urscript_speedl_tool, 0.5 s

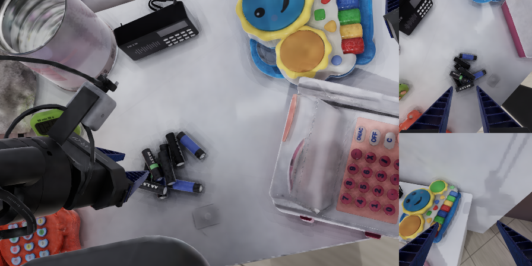R 67 684 359, -33 59 74, 91 0 41, 103. L -323 735 165, 29 91 29, 81 -7 -58, 44. Camera 835, -29 92 25, 95 30 0

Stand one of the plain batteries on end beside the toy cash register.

speedl(in_tool([0.000, 0.000, 0.000, 0.00, 0.00, 0.00]), a=5) # right
rq_move(0) # right
speedl(in_tool([-0.016, -0.006, 0.015, 0.11, -0.15, -0.67]), a=5) # left
rq_move(181) # left
